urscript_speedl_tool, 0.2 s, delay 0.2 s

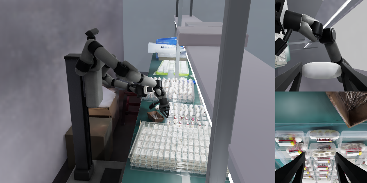R 210 782 1655, 28 96 -6, 19 0 98, 46. L 59 648 1807, 45 -34 -83, -12 -94 32, 58. Camera 859, 0 34 94, 100 0 0

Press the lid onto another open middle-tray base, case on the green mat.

speedl(in_tool([-0.009, -0.003, 0.023, 0.00, 0.00, 0.00]), a=5) # right
rq_move(124) # right
speedl(in_tool([0.000, 0.000, 0.000, 0.00, 0.00, 0.00]), a=5) # left
rq_move(105) # left
